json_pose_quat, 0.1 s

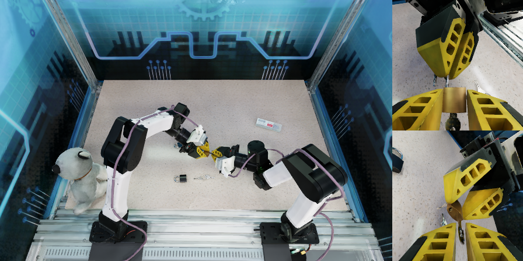R 281 -45 96, 42 87 -27, 61 -5 79, 7. L 286 -7 94, -38 -78 -50, -91 42 2, 23. Camera -166 19 938, 55 1 -83, 1 -100 -1
{"right": {"position": [0.281, -0.045, 0.096], "rotation": [0.048, -0.401, -0.687, -0.603], "gripper": 0.007}, "left": {"position": [0.286, -0.007, 0.094], "rotation": [0.427, 0.470, -0.727, 0.261], "gripper": 0.023}}

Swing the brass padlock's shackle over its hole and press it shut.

{"right": {"position": [0.280, -0.045, 0.096], "rotation": [0.227, -0.584, -0.541, -0.561], "gripper": 0.005}, "left": {"gripper": 0.000}}
